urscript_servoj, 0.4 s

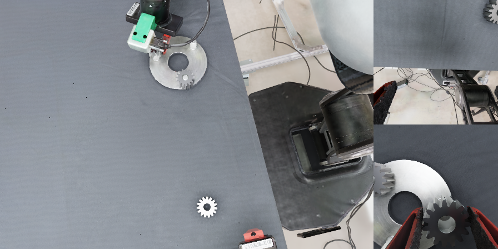R joints 8 116 -34 -44 -68 28, 266 -235 64, 18 28 -94, 84 -54 0, 42. L joints -29 122 -22 6 87 -102, 173 237 159, -15 -7 -99, 2 -100 7, 93. Camera 273 132 709, -6 -26 -97, -98 22 0
servoj([0.1438, 2.0174, -0.5873, -0.7657, -1.1893, 0.4960]) # right
rq_move(140) # right
servoj([-0.5064, 2.1350, -0.3815, 0.1100, 1.5182, -1.7780]) # left
rq_move(0) # left

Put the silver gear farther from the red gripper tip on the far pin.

servoj([0.1334, 2.0199, -0.5914, -0.7808, -1.1779, 0.4932]) # right
rq_move(183) # right
